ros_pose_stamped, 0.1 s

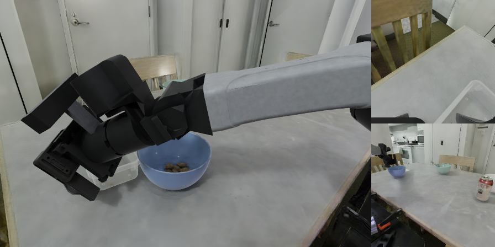R 547 444 49, 73 43 -53, 62 -74 26, 74. Camera 202 511 323, 66 -59 -47, -65 -76 4
pose: {position: {x: 0.5468, y: 0.4438, z: 0.0490}, orientation: {x: -0.799, y: -0.358, z: -0.480, w: 0.054}}
gripper: {position: 0.0738}

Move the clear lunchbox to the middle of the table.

pose: {position: {x: 0.5452, y: 0.4405, z: 0.0282}, orientation: {x: -0.805, y: -0.363, z: -0.467, w: 0.048}}
